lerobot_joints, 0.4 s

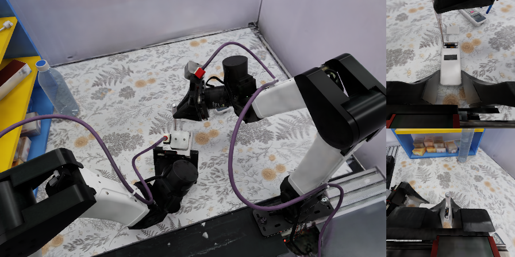R joints 12 91 35 35 -58 -18, 322 -95 115, 31 93 -21, 95 -31 0, 12. L joints -74 113 44 38 -45 -23, 227 -70 22, 85 -37 -36, -40 -92 0, 55. Camera -137 3 702, 55 -17 -82, -31 -95 0
{"right_j1.pos": 11.7, "right_j2.pos": 90.9, "right_j3.pos": 34.5, "right_j4.pos": 34.7, "right_j5.pos": -57.5, "right_j6.pos": -18.4, "right_grip.pos": 14, "left_j1.pos": -74.1, "left_j2.pos": 112.8, "left_j3.pos": 44.0, "left_j4.pos": 37.7, "left_j5.pos": -45.2, "left_j6.pos": -23.4, "left_grip.pos": 65}

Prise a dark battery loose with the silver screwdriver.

{"right_j1.pos": 11.6, "right_j2.pos": 91.3, "right_j3.pos": 33.6, "right_j4.pos": 34.9, "right_j5.pos": -57.9, "right_j6.pos": -19.1, "right_grip.pos": 0, "left_j1.pos": -74.0, "left_j2.pos": 112.8, "left_j3.pos": 44.4, "left_j4.pos": 36.8, "left_j5.pos": -44.0, "left_j6.pos": -23.2, "left_grip.pos": 48}
